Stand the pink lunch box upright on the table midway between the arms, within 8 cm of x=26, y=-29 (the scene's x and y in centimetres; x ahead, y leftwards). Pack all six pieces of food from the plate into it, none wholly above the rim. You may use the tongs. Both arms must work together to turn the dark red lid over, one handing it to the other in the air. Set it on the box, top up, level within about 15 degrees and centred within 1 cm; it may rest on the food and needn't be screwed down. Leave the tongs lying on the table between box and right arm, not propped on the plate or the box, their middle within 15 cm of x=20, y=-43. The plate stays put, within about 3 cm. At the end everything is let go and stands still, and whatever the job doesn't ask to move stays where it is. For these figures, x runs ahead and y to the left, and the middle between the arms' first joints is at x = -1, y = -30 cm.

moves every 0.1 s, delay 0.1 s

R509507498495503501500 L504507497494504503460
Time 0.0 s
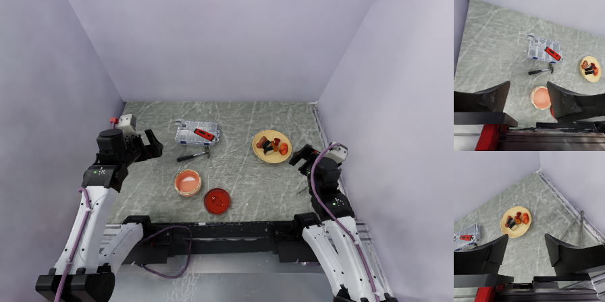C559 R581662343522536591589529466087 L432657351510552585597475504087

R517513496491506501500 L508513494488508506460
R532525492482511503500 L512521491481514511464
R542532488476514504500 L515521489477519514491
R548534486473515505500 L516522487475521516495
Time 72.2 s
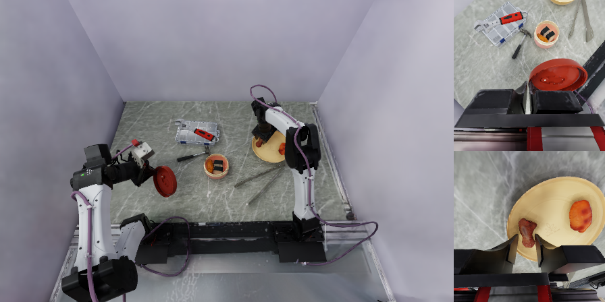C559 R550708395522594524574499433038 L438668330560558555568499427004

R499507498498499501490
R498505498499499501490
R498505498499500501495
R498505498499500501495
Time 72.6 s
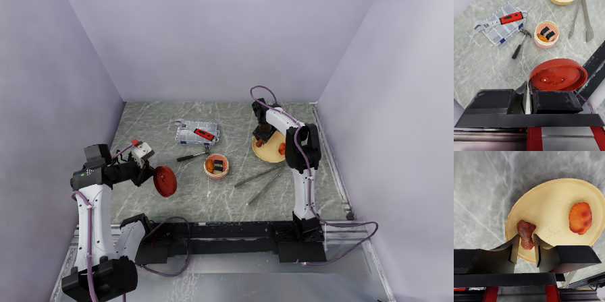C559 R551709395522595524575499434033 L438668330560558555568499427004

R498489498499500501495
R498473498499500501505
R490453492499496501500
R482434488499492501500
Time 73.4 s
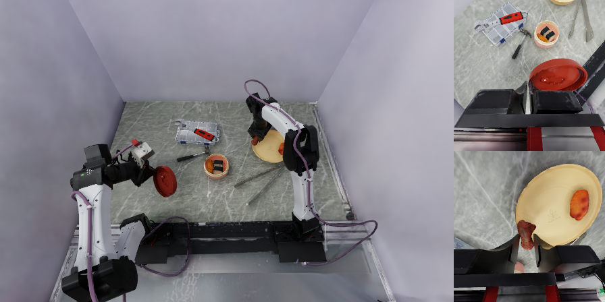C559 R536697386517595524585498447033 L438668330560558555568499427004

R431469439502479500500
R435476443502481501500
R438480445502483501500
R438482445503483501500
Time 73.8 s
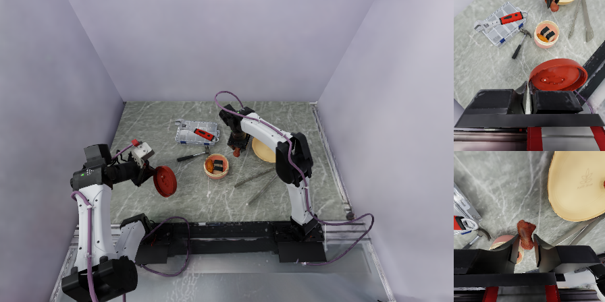C559 R515695371512596527595497469033 L438668330560558555568499427004

R447480453503487502500
R457481462503490502500
R477481479503497502500
R491481494503501502500
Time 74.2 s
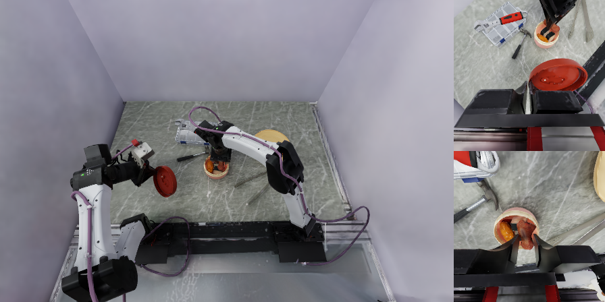C559 R498695355506596528599497488033 L438668330560558555568499427004

R499481501503504502500
R500482502503504501500
R500482502503504501500
R500482502503503501500
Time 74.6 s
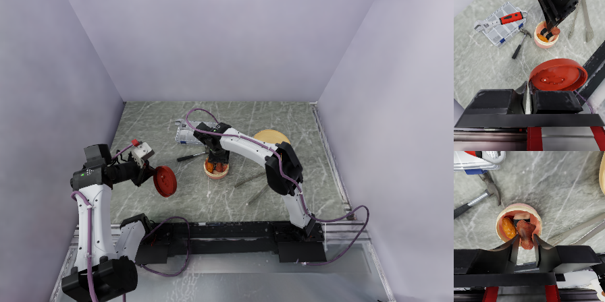C559 R496695353505596529599498489033 L438668330560558555568499427004

R500484503503503501500
R501488502503502501500
R502491501
R502493501
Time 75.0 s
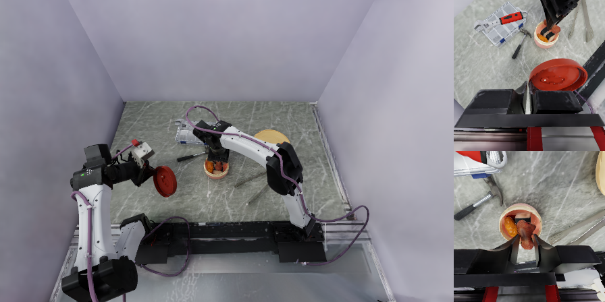C559 R496693354505595529599499486033 L438668330560558555568499427003

R501493501
R500493500
R500494500
R500497499
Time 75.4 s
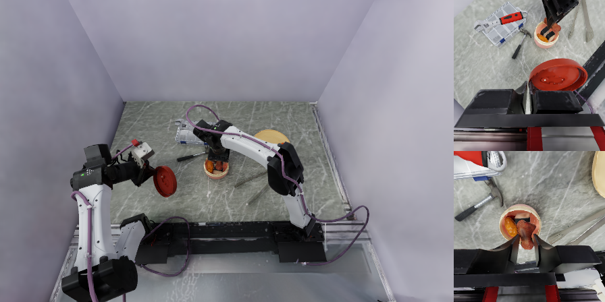C559 R496691354505595531599500485033 L438668330560558555568499427003

hold
R501504499
R502505498
R502505498
R501505498
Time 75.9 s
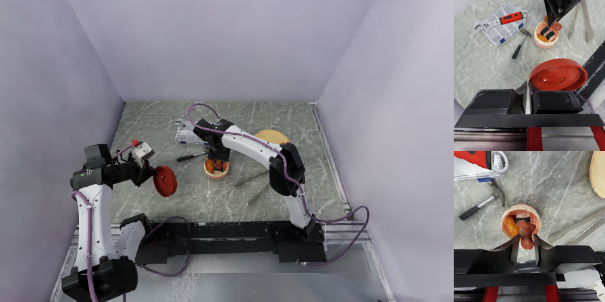C559 R496690354505595532599500485033 L438668330560558555568499427003

R501504499
R500502500
R500502500
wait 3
R498511500
R496520499
R496526500
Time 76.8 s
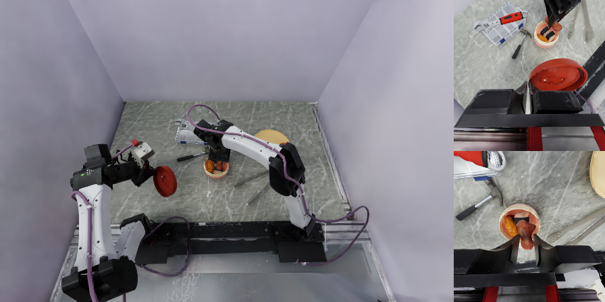C559 R497692354506595531599499485033 L438668330560558555568499427003

R495526502
R493518504
R493513504
R493509504
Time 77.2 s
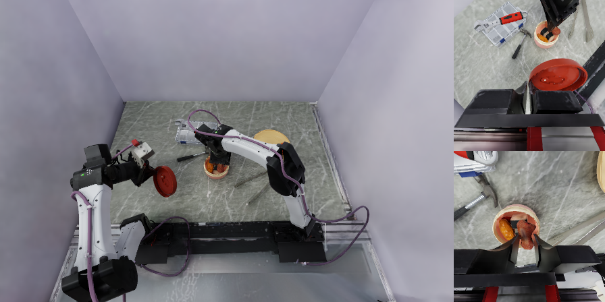C559 R498696353506595530599498485033 L438668330560558555568499427003

R495509502
R496509502499500500514
R497509501499500499507
R497508501499500499505
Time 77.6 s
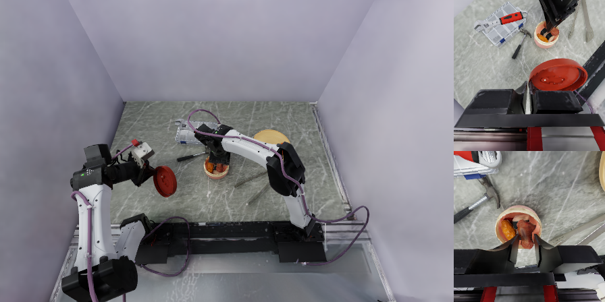C559 R497697354505595531599500485043 L438668330560558555568499427003

R497507501
R497503501
R497499501
R498498500
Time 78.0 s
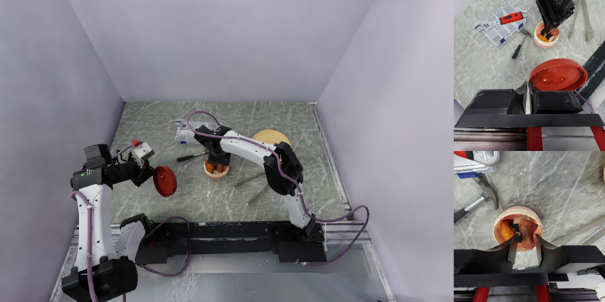C559 R497699354506595530599498485040 L438668330560558555568499427003

R499484501
R500470501
R520461506500503499517
R542460510499505498516
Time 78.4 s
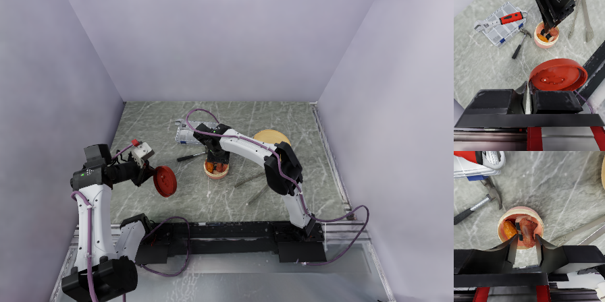C559 R495695355505595532599500485042 L438668330560558555568499427003

R568470513498507496512
R586472519498508496500
R592475519499507497500
R589480518500504497500
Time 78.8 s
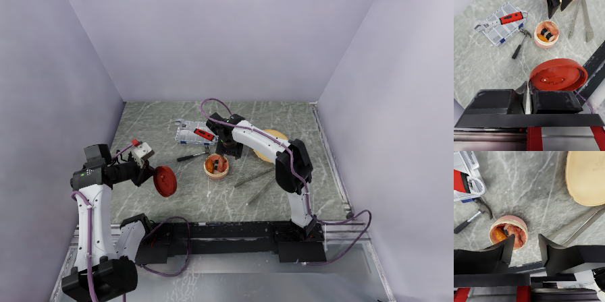C559 R511689361510595530597497476056 L438668330560558555568499427003

R584488516499502497500
R580494517499501498500
R578499520500501499500
R577503521501501500500
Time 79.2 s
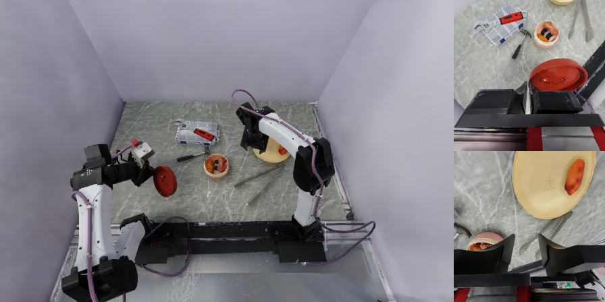C559 R538688368517595525594492467056 L438668330560558555568499427003

R575504521502500500500
R573504521502500500500
R559501519503499500500
R548500516503498500500
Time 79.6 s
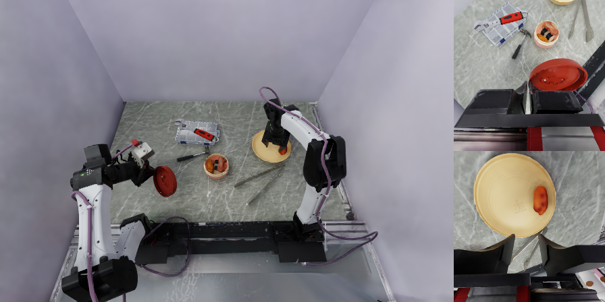C559 R566692376521595523591490460056 L438668330560558555568499427003

R526500508502496501500
R511501503501495501500
R501501499500495502500
R499501497500496502500
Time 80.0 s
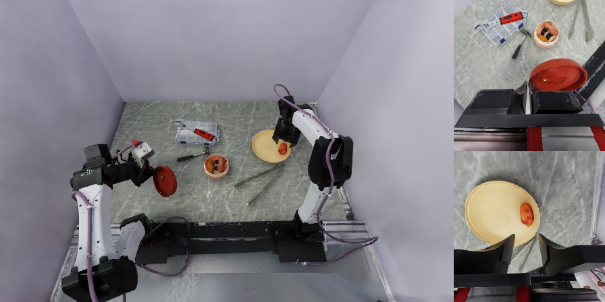C559 R573691379521595524591490460056 L438668330560558555568499427003

R499501497500497502500
R500501497
R500500497
R500498498
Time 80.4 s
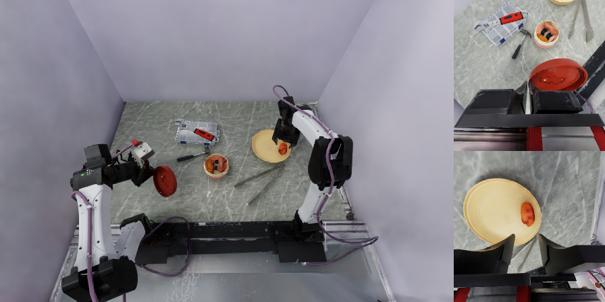C559 R572693378520595524592490462056 L438668330560558555568499427003

R500496500
R500495500
R501494501
R501494500
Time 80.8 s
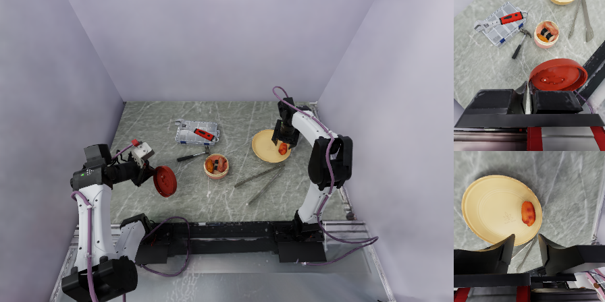C559 R572693378519595524593491464056 L438668330560558555568499427003

R501496500
hold
hold
hold
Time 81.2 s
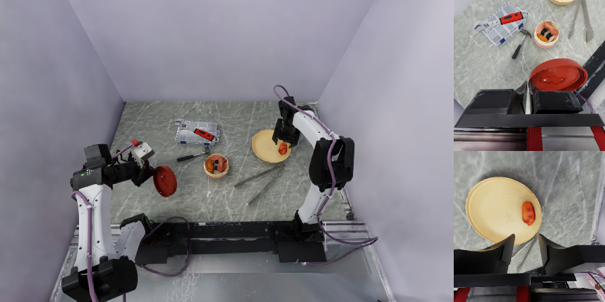C559 R572691378518595526593492463056 L438668330560558555568499427003

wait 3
R503513505
R506525509499499499500
R509538514
R510550516
R508551515
R506545514
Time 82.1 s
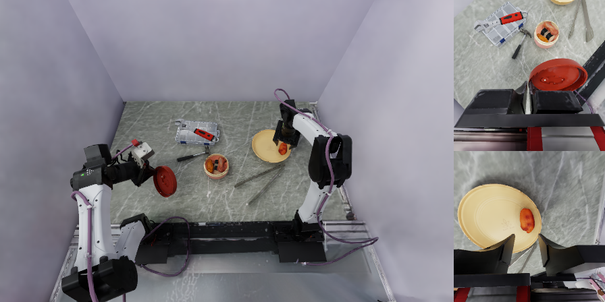C559 R575699380519595525592491463056 L438668330560558555568499427003

R502528512
R500516510
R498511506
R498510503
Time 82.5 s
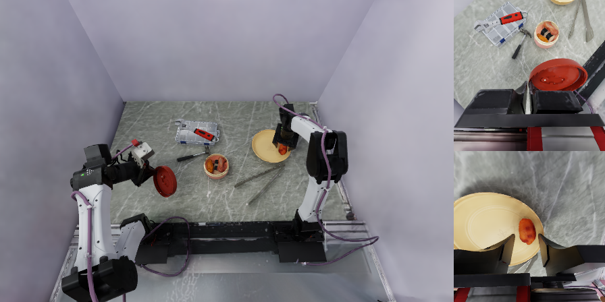C559 R576706383520595526592491463056 L438668330560558555568499427003

R498510501498499501495
R499511500498499501495
R499510500498499501490
R499508500498499500490
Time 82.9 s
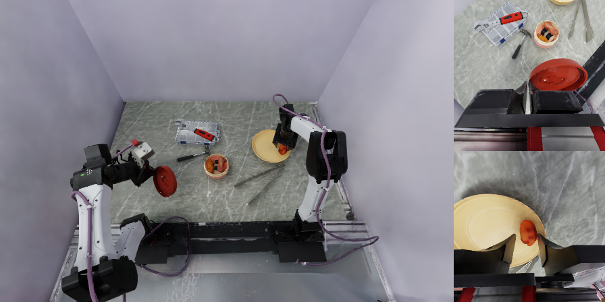C559 R576707384519595526593492464050 L438668330560558555568499427003

R500504499499499500490
R500501500500500500490
R500498500500500500490
R500498500500500500495
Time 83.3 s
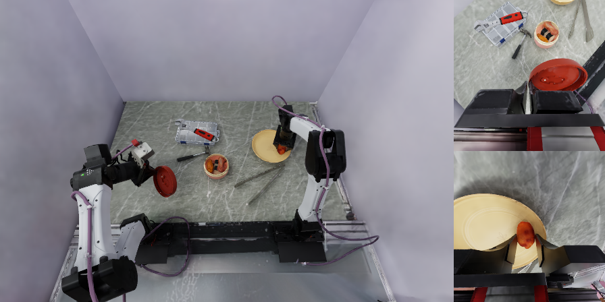C559 R576709383519595525593491464042 L438668330560558555568499427003

R500498500500500500495
R500485500500500500495
R500471500500500500505
R494451498
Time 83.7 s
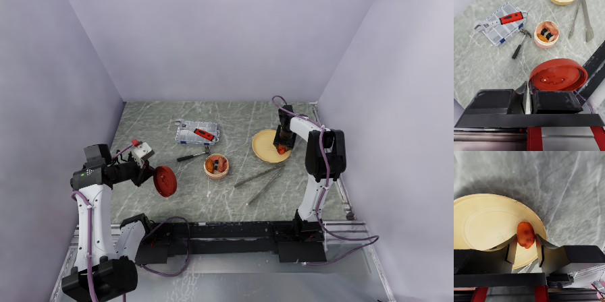C559 R576709383519595524593491465041 L438668330560558555568499427003

R488432499501498500500
R468431493503496500500
R451436483503495500500
R432453472501495500500
